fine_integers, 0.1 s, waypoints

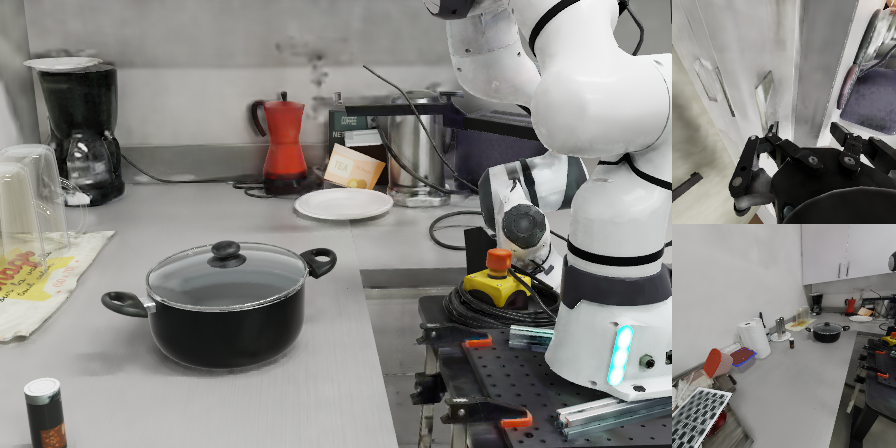R -60 -548 -30, -23 -78 -59, -1 -60 80, 88. Camera 392 891 577, -5 -95 -32, -100 6 0
-5967,-54827,-3017,22052,-1403,-2575,8751

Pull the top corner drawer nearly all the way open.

-6017,-50694,-4443,22390,-1357,-2755,8784
